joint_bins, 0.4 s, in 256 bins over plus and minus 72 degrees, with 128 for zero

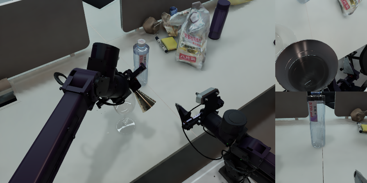R joints 11 2 0 -2 10 3, 246 -286 149, 100 2 -8, 1 -100 -4, 88. L joints -49 108 115 -53 12 -47, 309 -102 264, 26 -65 -71, -19 -76 62, 20. Camera -74 127 768, 55 -35 -76, -54 -84 0

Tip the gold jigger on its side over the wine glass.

128 128 128 128 128 128 255 134 137 142 116 146 118 0
